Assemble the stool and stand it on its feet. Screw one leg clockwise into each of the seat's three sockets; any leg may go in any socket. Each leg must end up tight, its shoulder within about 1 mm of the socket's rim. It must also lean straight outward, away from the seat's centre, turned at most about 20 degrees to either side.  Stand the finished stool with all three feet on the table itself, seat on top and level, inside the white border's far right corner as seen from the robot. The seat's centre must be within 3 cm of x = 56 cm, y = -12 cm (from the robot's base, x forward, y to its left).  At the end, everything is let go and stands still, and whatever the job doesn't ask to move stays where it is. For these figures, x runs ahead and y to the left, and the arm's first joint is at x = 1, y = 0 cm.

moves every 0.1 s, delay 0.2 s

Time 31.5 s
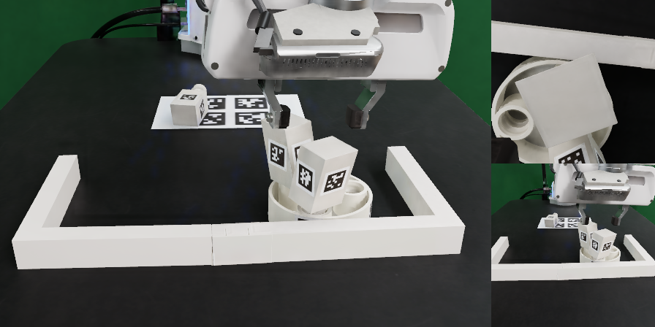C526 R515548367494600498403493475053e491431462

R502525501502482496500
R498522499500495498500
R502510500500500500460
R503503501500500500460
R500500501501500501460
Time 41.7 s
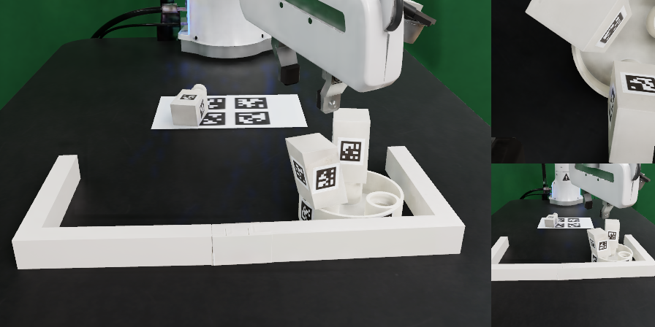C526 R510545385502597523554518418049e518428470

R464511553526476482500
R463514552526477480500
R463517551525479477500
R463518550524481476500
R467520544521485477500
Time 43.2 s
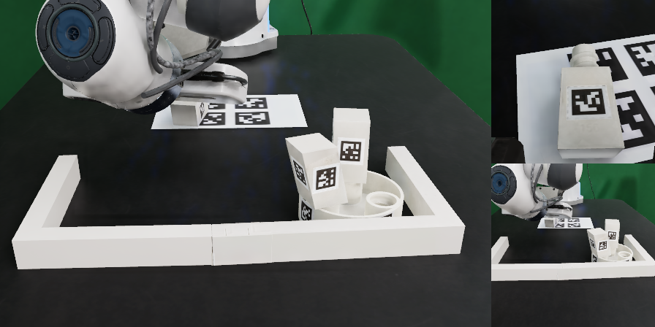C526 R478562431515547587598501482049e498444453

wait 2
R500504505
R502508510
R504517519
R507523524
R506520521
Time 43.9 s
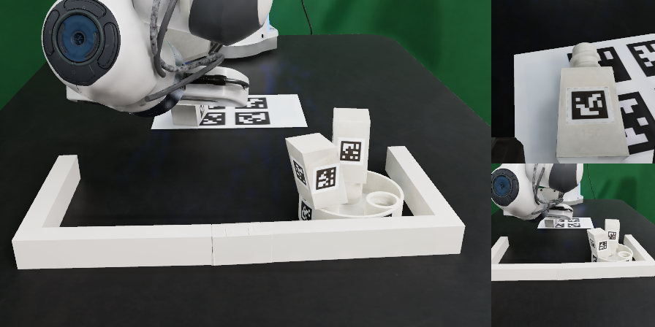C526 R478565434515547587598501482049e499444453

R504514514
R502504504499500499460
R501501501500500499460
R501500500500500500465
R501500500500501500466
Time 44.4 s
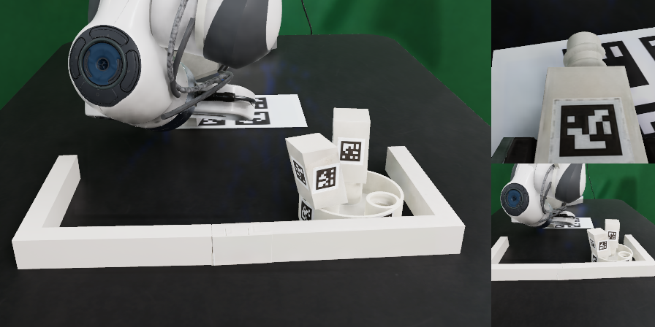C526 R480571441515547587599500483034e500445453

R501500500500501500466
hold
hold
hold
R500491500
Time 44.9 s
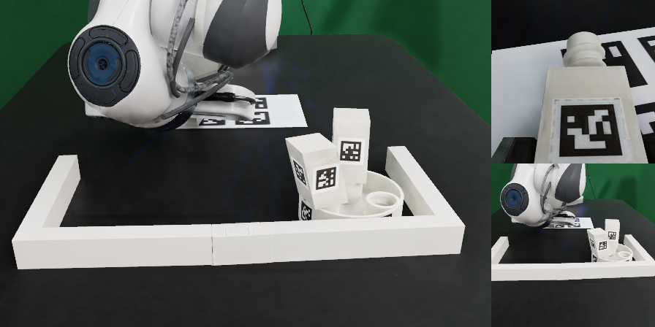C526 R480571441515547587598500482034e500443454

R500482500
R501461498499500501490
R503449497498499503490
R513450486492500511490
R521459477486502518490
R533472465479503525490
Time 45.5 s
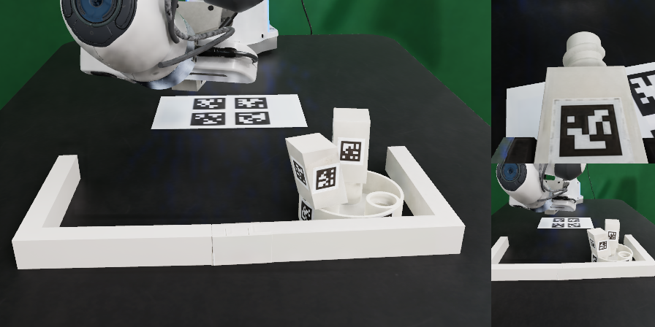C526 R482553437514552584598506480034e501433462

R537478460476505529490
R538481455473507529490
R537480457473509527490
R535479456471510526490
R536479456470510525490
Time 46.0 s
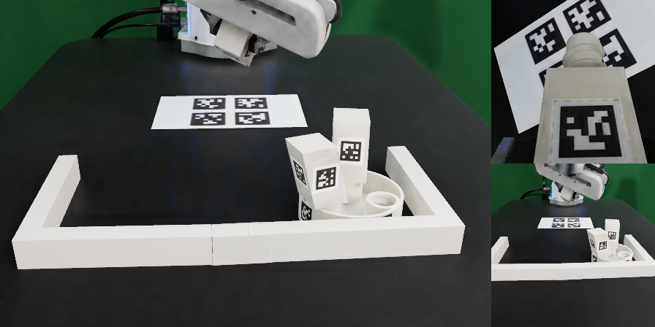C526 R501540415488584553583538459034e510419478

R537480454469510524490
R536480453468510523490
R535485452466511521490
R537490451465511520490
R535504454467509517490
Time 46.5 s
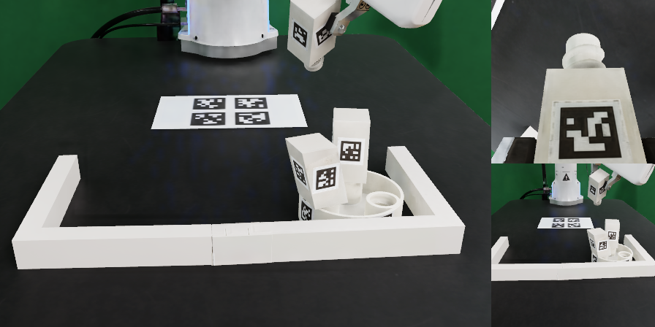C526 R521530391457590506554531422034e521420485

R533512456468508515490e548537492
R520525470477505510490
R511531481487502506490
R502534492495501502490
R501534495e524529497
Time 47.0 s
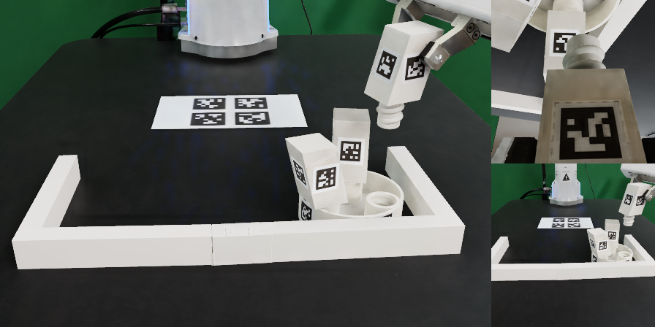C526 R535539374437573474540502408034e540434482

R500527499e522525502
R502517499
R502504500
R499499499
R499499499
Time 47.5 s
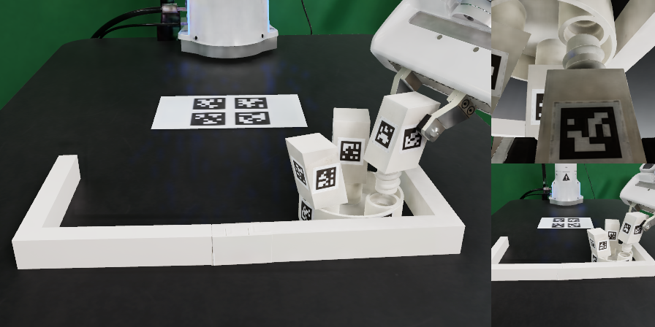C526 R535550373437572473540501408034e548444481

hold
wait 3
R499502500500498499490
R499505500500497499490
R498506501
R499506500e512511506
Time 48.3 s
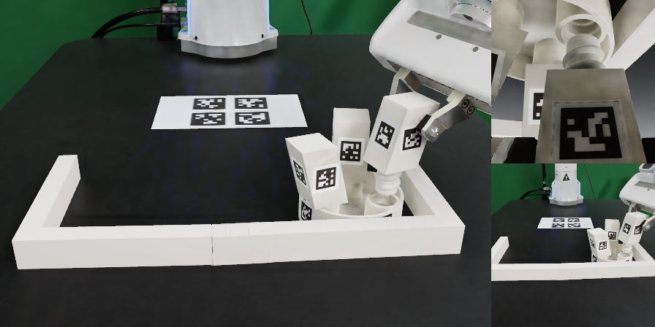C526 R535551373438573472542500409034e549445481

R500507499e515514507
R501506500
R501506501
R498504498
R499506498e509511504
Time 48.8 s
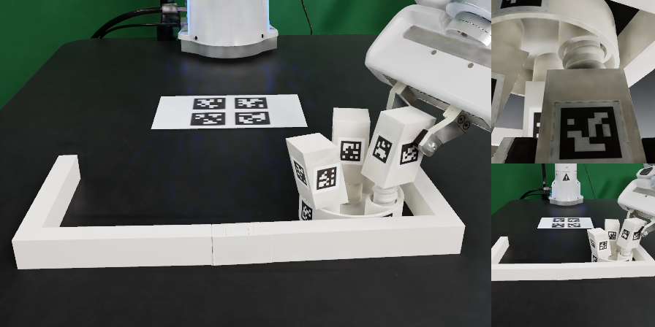C526 R535554373438573471542500409034e553449483

R501508499e512514505
R502508500
R501505501
R498501499
Re503503502
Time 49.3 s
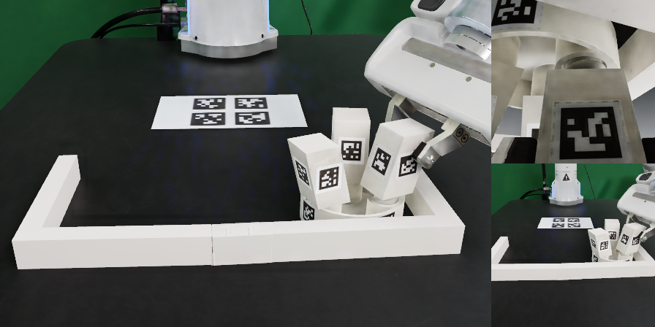C526 R535557373438573471542500409034e555453483

Re503503503
hold
hold
hold
hold
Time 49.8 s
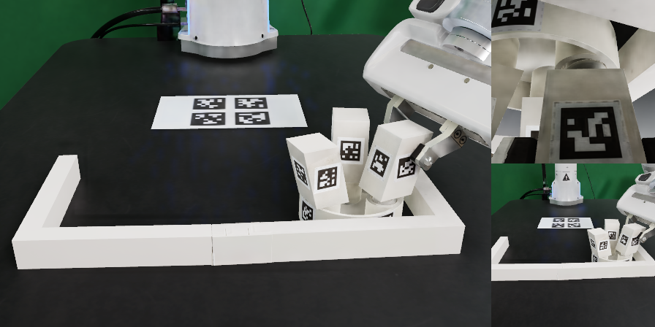C526 R535557373438573472542500409034e555453484

R500500500500500499514
R500500500500500499514
R502489501502498500512
R505478502504496500500
R505469503516483501500e486470505
R502470503527470503500e474462497
R496482500533461502500
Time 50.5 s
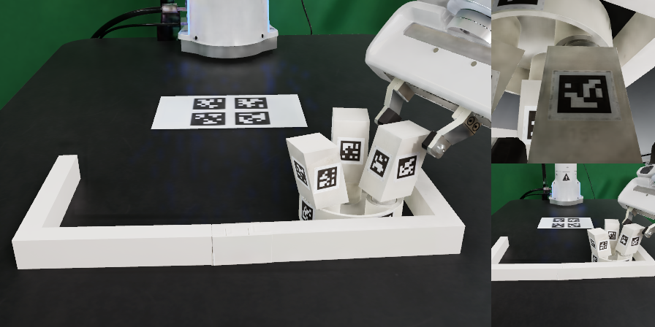C526 R537550373441575472553510416047e552447483

R495493498532460501500
R496500498521473499500
R499502498519472499500
R503502500514477500500
R499501499517473498500
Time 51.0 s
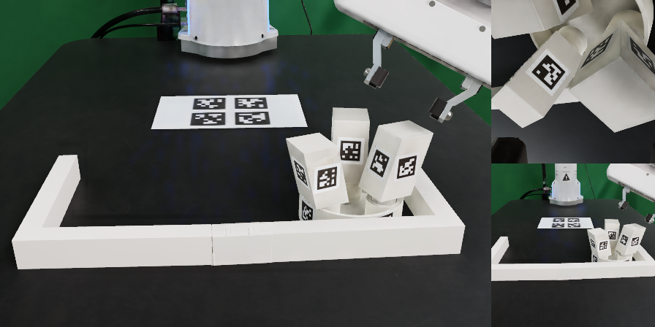C526 R535545373453586479588541475047e538434479

R497499498513477500500
R499501499515472498500
R500501499511476499500
R499502499515472497500
R498500499512477498500
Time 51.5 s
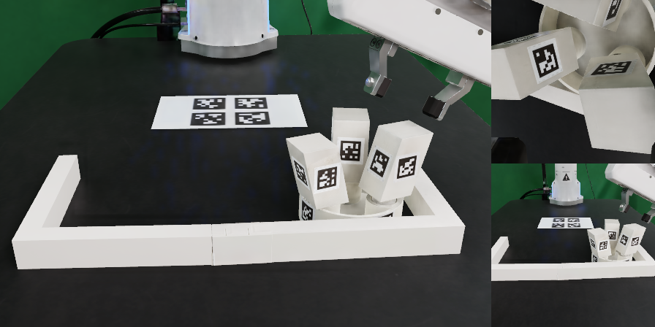C526 R535546373464592483588540526047e529431474

R500500499513471496500
R500499499510475498500
R499501499512471496500
R499500499510476497500
R499500498511471495500
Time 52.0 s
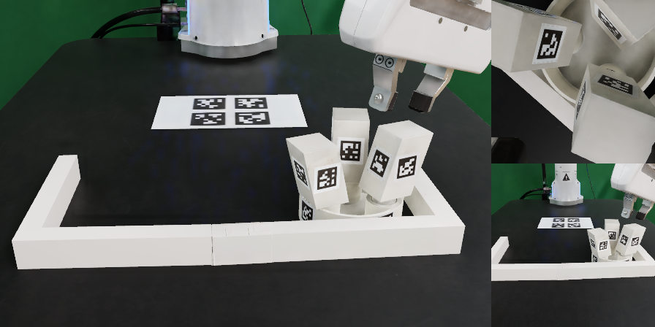C526 R533547373474596488562526574047e520430470

R499499498507474497500
R500501499509470495500
R500500499507475496500
R499502499508470494500
R498501498505474495500
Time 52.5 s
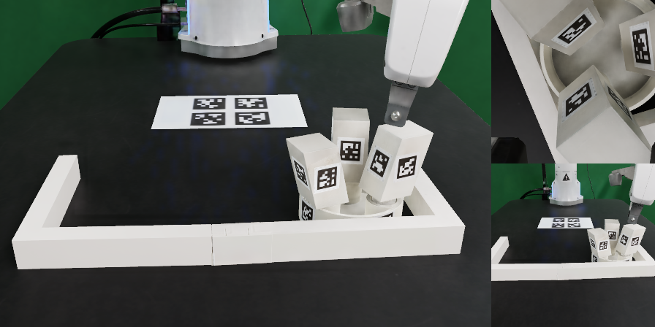C526 R533548372485599494520509598047e512429467

R499503499507470493500
R499502498505474495500
R500510498504476494500
R499518498503473494500
R501523499502484495500
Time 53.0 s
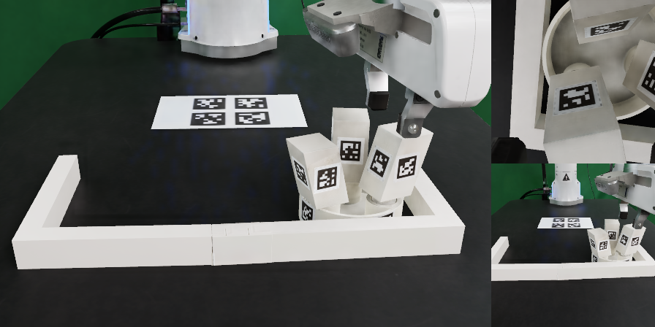C526 R532550372496600499469500595047e505431464

R499519496501496498500
R502507497500500500460
R503500499499500500460
R499497499499500500466
R499498499500500500466
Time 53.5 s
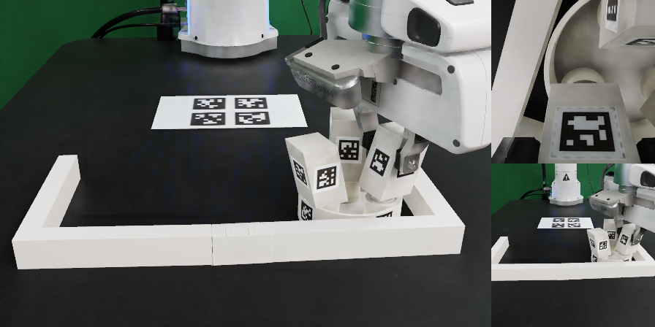C526 R532558372500600501456500590034e503435460

R500498499500500500466
hold
hold
hold
hold
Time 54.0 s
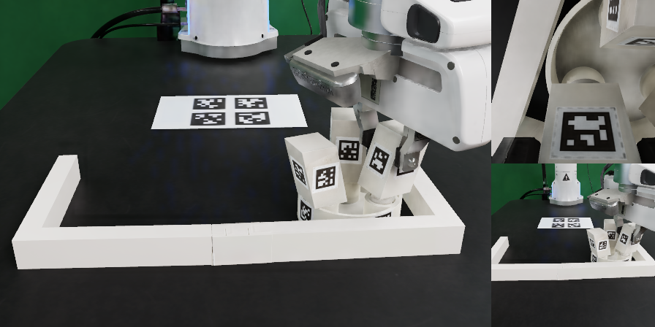C526 R532557372500600500456500590034e503435460

R500500500500510500490
R500499500500521500490
R501499500500538501490
R502498500500552501490
R502500500500556501490
R501500500500557500490
R499501499500557500490
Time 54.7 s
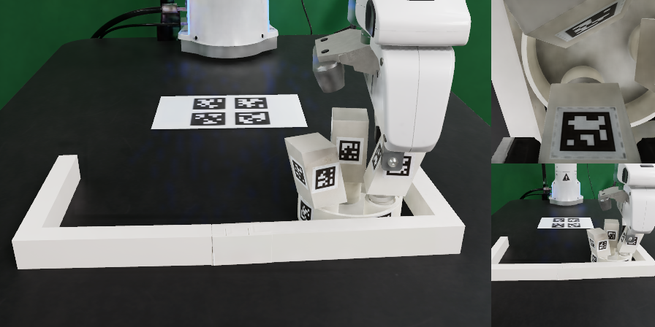C526 R532557371500600500530500596034e508435461

R500501499500557501490
R501501499500557501490
R502501499500557501490
R503501499500557500490
R502501499500557500490
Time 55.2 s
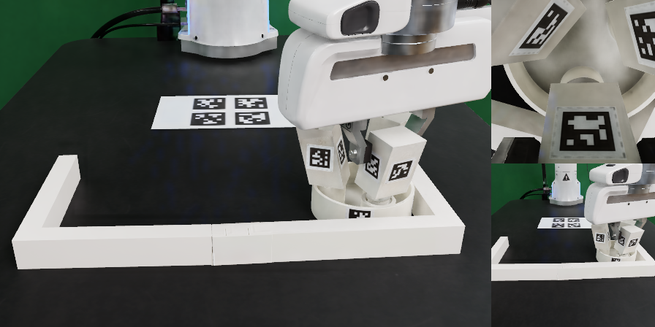C526 R531557371500600500598500518034e516435463

R500501499500557501490
R500500499500557501490
R501500500500557501490
R501500500500557500490
R500501500500557500490
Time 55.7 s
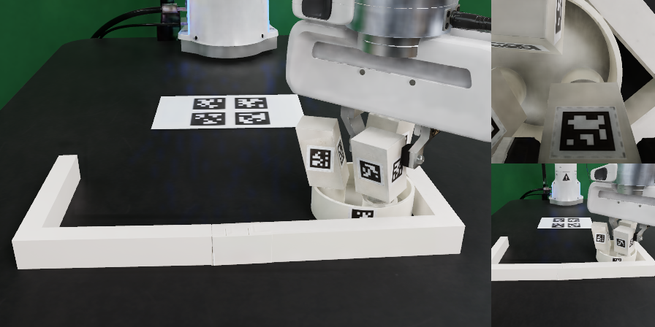C526 R531558371500600500562500421034e524437466

R505500499500557500490
R505500500500556501490
R505500500500555501490
R503500501500542500490e516507506
R502499500500528500490
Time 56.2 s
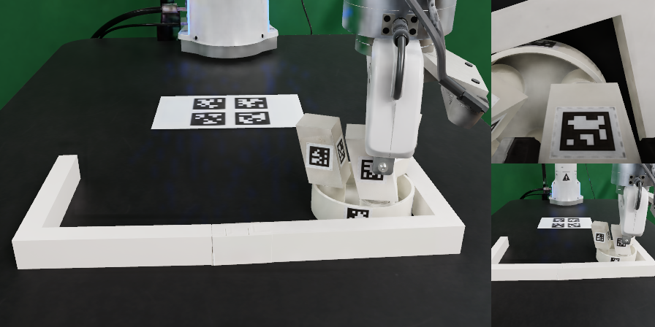C526 R531558372500600500461500408034e532440468

R501498499500513500514
R501499499500503500512
R501489499500495500510e512502508
R501480499500489500500e512497512
R503477499499472500500
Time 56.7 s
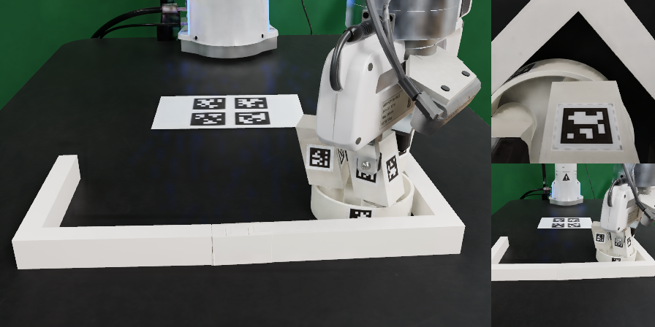C526 R531558372500600501442500419045e535441470

R503482500499459500500
R497492500500450499500
R498497499501445499500
R500501499500443499500
R500501499499444500500
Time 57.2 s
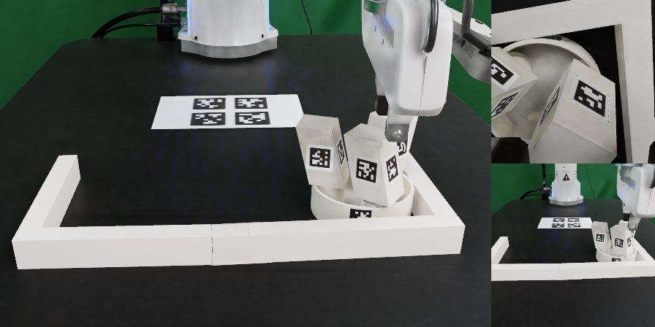C526 R532550372500600501515501401045e533437472

R501499500499444499500
R500499500500444499500
R499499499500444499500
R499500499500444500500
R501500500500444500500
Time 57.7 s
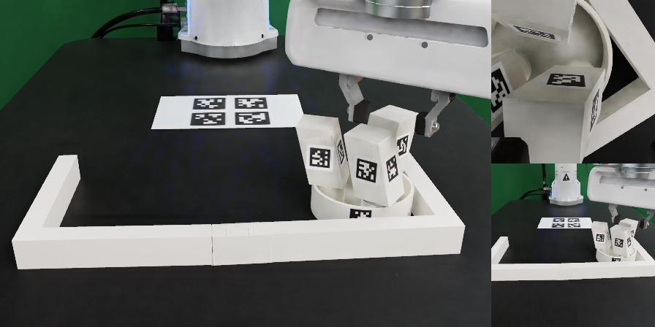C526 R532550372500600501594501465045e525434469

R501500500500445499500e479495494
R499499499500445499500e478495493
R497499499500444499500
R499500500500444499500
R502501501500444499500
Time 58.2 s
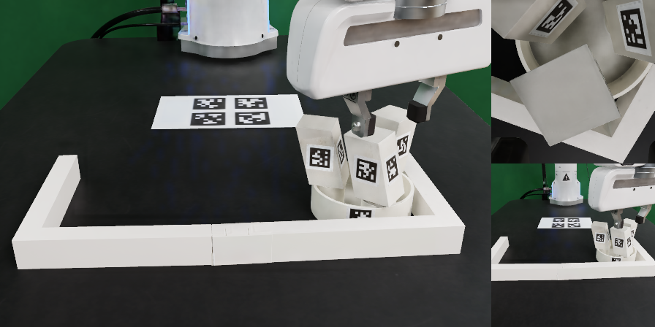C526 R531550371499600501576500564045e516432467

R500500500500444500500
R499500500500444500500
R500500500500444499500
R500500500500445499500
R499500500500445499500
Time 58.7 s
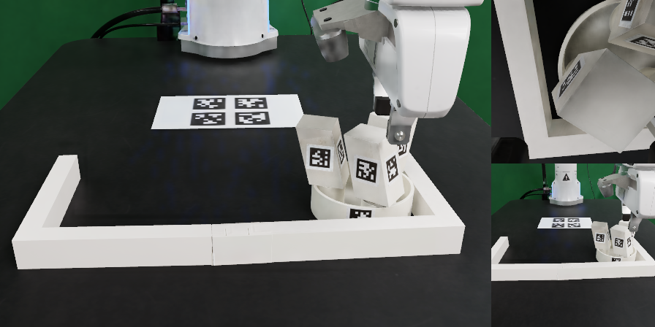C526 R532550371499600500481499598045e509431464

R500500500500444500500
R500500500500444499500
R499500500500444499500
R499501500500444499500
R500502500500444500500
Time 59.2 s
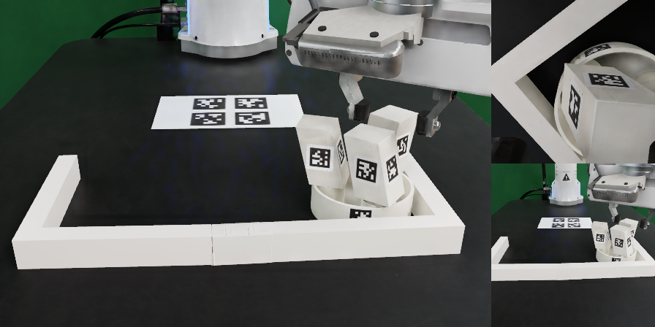C526 R532550371500600500409500541045e503431463

R501502500500445500500
R500501500501445500500e478505494
R499508500501453500500e478510491
R498516499501462499500
R500523499500476499500
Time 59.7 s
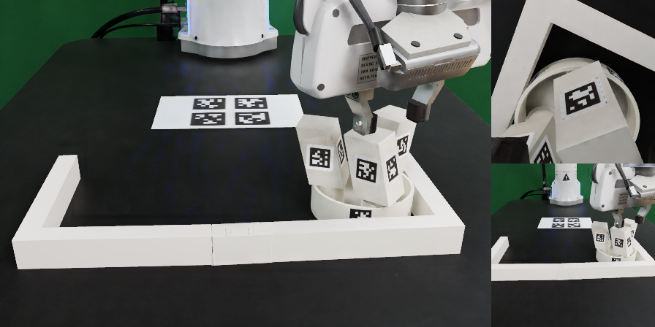C526 R532550372499600500422499437045e494433460

R502521499500488499500
R501510499500496501460
R500503499500499501460e488506496
R500499499500500501466e488504498
R499500499500500499466
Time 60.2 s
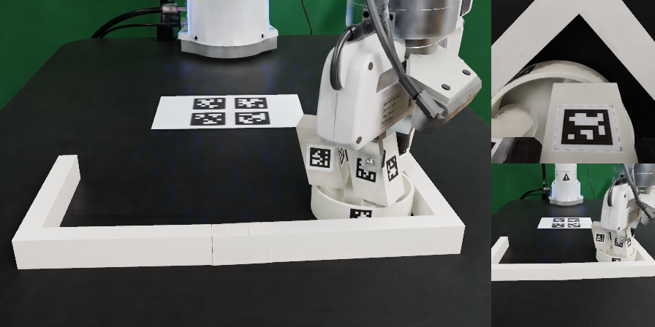C526 R532558372499600500439500420034e489438457

R499502499500500499466
R503501501
hold
hold
hold
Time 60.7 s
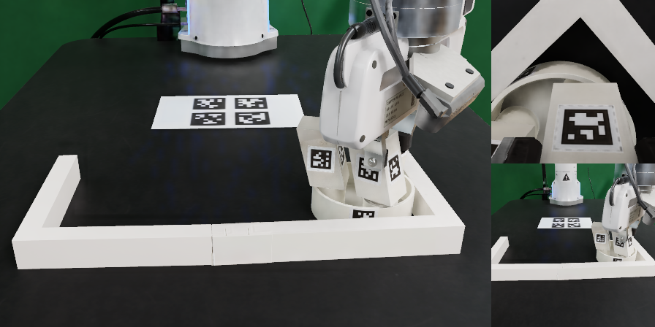C526 R532558372500600500439500420034e487439456

hold
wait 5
R500500500500511500490
R500499500500522500490
R500499500500539501490
R501499500500553501490
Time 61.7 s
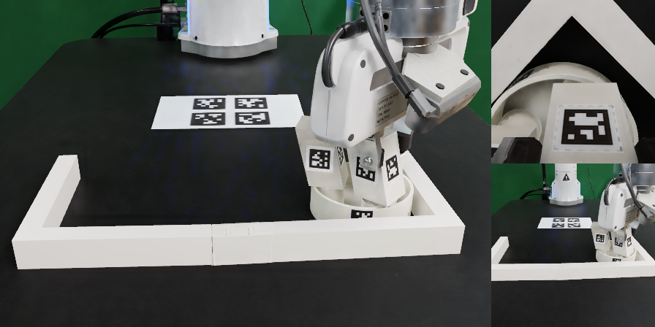C526 R532558371501600500427501431034e488438457

R501500499500558501490
R501501500500558500490
R499501499500558501490
R500501500500558501490
R501500500500559501490
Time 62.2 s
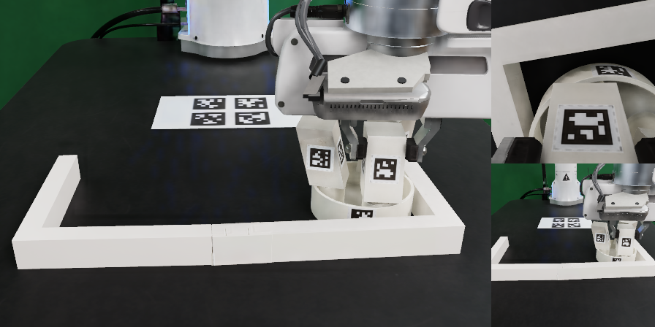C526 R531558371501600501404500530034e496436458

R501500500500559500490
R501500500500558501490
R501501500500558501490
R501500500499558501490
R501500499499558501490
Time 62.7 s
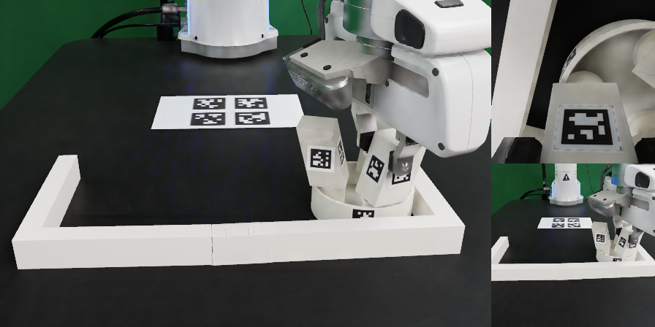C526 R531558372500600501484499599034e504435460

R501499500500558501490
R502499500500558501490e514500504
R501499500500557500490e513500504
R501500499500558500490
R502499499500550501490
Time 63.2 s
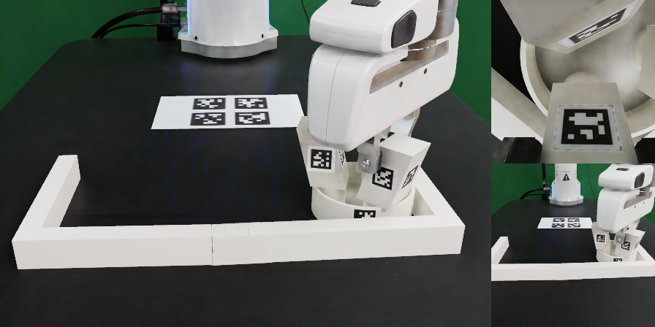C526 R531558372500600501580499560034e512435462

R504499499500542501490
R504499499500529500490
R508499498499518499490
R509499499499509499490
R510499499499503499490
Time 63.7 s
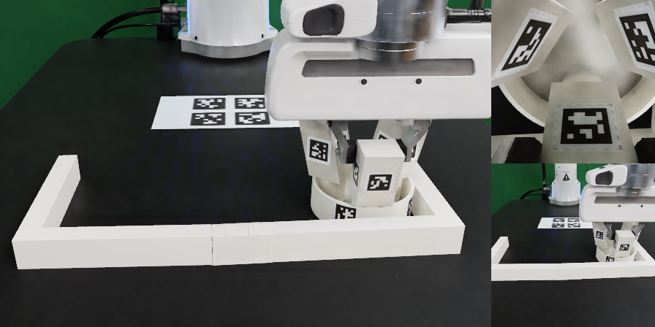C526 R529559372499600501600501500034e517436463

R511499499
R510499499
R510499499
R510499499
R510499499
R510499499
R505499500500500500516
R500500500500500500516
R501491501500502501514
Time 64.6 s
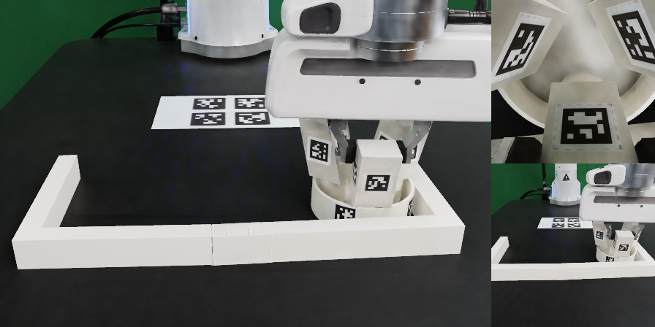C526 R529559372499600501600501495035e517435464

R499482501499504502500
R506476508494517509500
R511479515489528516500
R511490513491519513500
R510497511489519512500
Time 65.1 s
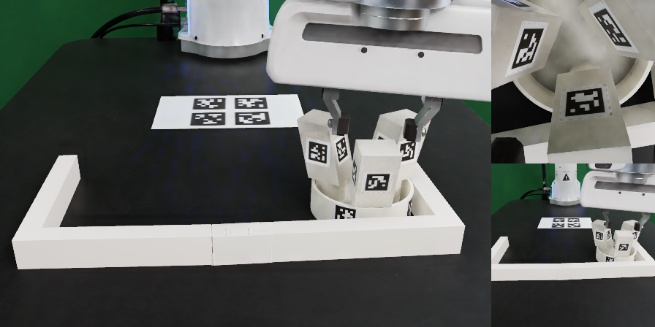C526 R530552373492600497597508478049e520432468

R499498504489520509500
R507499511485524514500
R514498513486521511500
R510499512481524513500
R505499507484519508500
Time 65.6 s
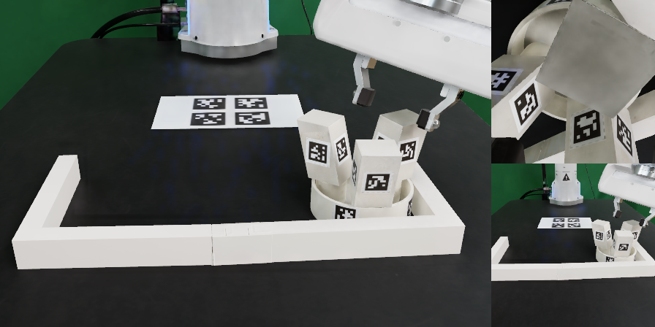C526 R536551381464592484576518437049e539434481

R508501511480521511500
R507499507484517507500
R504509505487511507500
R501521503489510504500
R495521497493507503500
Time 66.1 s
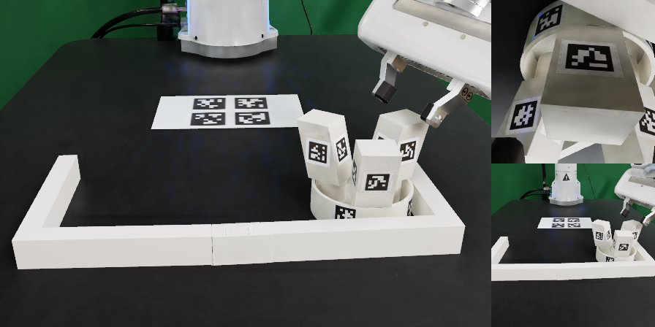C526 R538552385446580474550506414049e555443493

R501517496497501501500
R503504497500500499460
R500498497500500499460
R502498499500500499465
R503498500500500499466
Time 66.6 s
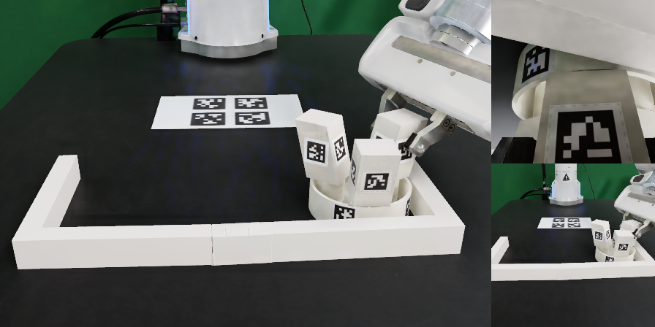C526 R537560385442576473543501410034e560452493

R503498500500500500466
R503499499
R502499499
hold
hold
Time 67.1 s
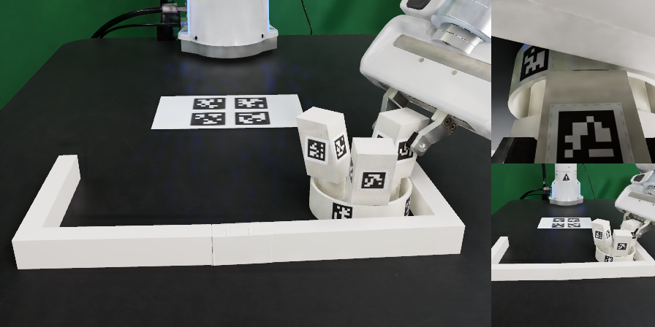C526 R537560385442577473543501410034e559450493

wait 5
R496494500501500497490
R493489500502501495490
R480477501509503484490
R469470501515505474490
R459468500519506465490
R457472499518506462490
